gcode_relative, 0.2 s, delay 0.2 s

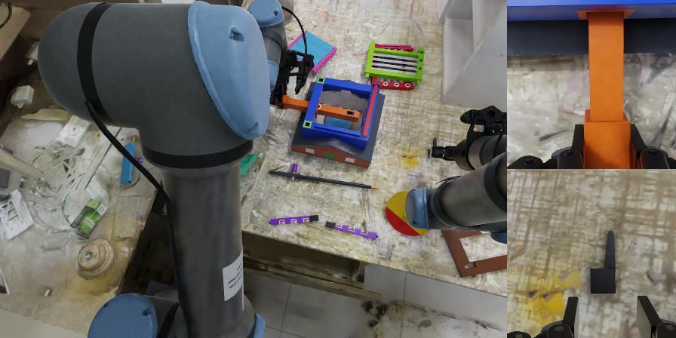R 545 -284 65, 43 14 -89, 11 -99 -10, 41. L 631 159 83, 0 -7 -100, -100 9 -1, 29. Camera 91 7 885, 36 21 -91, 23 -96 -13

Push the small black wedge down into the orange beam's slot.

T1 G91 G1 X0.0 Y0.0 Z0.0 A0.0 B0.0 C0.0 S40.9
T2 G91 G1 X-0.2 Y-2.2 Z0.1 A0.0 B0.0 C0.0 S0.0
